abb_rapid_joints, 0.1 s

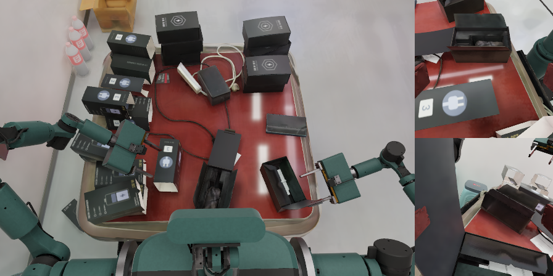R joints 134 -38 44 79 144 -89 66, 278 -327 174, -29 95 -13, 90 32 31, 86. L joints -60 67 90 -114 -32 -57 -40, 359 186 247, -20 -74 -64, -96 27 0, 86. Camera -38 11 1183, 46 0 -89, -2 -100 -1
T_ROB_R: MoveAbsJ [133.9,-38.4,43.9,78.8,143.6,-89.4,65.7], vmax, fine, tool0;
T_ROB_R: g_MoveTo 85.5;
T_ROB_L: MoveAbsJ [-60.3,67.5,90.5,-114.2,-31.9,-57.1,-40.0], vmax, fine, tool0;
T_ROB_L: g_MoveTo 85.6;

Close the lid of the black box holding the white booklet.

T_ROB_R: MoveAbsJ [134.8,-38.3,42.7,78.2,144.2,-87.3,71.8], vmax, fine, tool0;
T_ROB_R: g_MoveTo 86.0;
T_ROB_L: g_MoveTo 85.8;
